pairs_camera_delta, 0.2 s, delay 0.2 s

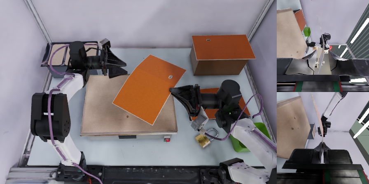R 125 1 754, -100 -1 3, -2 -54 -84, 3. L -59 -99 830, 100 -7 3, -1 -55 -84, 42. Camera 937, -2 -54 -84

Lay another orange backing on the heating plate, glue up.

R: grip=-3 | L: position x=+25 y=+10 z=-12 rotation rx=+0.8 ry=-0.2 rz=-0.3 grip=-1
